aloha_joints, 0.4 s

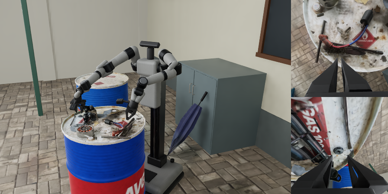R joints -64 14 -51 -39 -6 78 -67, 574 -289 48, -11 -12 -99, 41 -91 7, 41. L joints -70 45 -63 -83 33 43 -51, 579 181 116, 16 -33 -93, -89 -46 1, 9. Torso joints 640. Base. Camera 1791 1135 824, -78 -52 -34, -56 83 0
[-1.223, 0.786, -1.104, -1.451, 0.584, 0.758, -0.895, 0.10, -1.126, 0.241, -0.889, -0.683, -0.112, 1.369, -1.172, 0.46, 0.640, 0.000, 0.000, 0.000]

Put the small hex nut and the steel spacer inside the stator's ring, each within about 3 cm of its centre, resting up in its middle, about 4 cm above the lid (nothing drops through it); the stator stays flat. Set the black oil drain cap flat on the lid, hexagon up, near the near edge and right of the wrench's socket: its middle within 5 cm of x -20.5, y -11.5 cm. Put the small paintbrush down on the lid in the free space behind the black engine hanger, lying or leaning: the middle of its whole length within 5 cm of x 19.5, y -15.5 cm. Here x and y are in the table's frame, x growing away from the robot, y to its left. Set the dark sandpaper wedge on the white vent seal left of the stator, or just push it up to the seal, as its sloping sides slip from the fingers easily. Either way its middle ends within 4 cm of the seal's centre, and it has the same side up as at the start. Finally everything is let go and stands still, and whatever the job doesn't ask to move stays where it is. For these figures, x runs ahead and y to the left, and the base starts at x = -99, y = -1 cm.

[-1.223, 0.786, -1.104, -1.451, 0.584, 0.758, -0.895, 0.10, -1.132, 0.239, -0.917, -0.683, -0.113, 1.342, -1.190, 0.47, 0.640, 0.000, 0.000, 0.000]
